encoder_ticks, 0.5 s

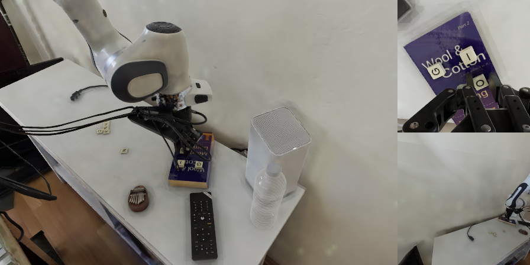R joints -28 44 2 -119 -9 164 -24, 503 -239 54, 0 -2 -100, -12 99 -2, 24. Camera 181 -616 595, 52 50 -70, 66 -75 -5
1732,2546,2066,694,1944,3909,1775,24

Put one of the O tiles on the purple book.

1725,2565,2077,712,1967,3907,1750,0
